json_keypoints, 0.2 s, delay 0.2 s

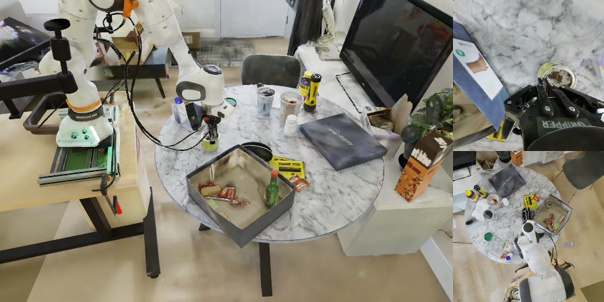R 473 -133 75, -5 2 -100, 0 100 2, 9. Camera 307 -1080 907, 17 71 -68, 97 -24 -1
{"arm": {"points": [478.5, -135.9, 194.5, 473.0, -148.1, 74.3, 473.0, -118.7, 75.0]}}

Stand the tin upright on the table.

{"arm": {"points": [487.8, -133.0, 188.2, 487.5, -143.4, 68.2, 487.3, -123.0, 68.2]}}
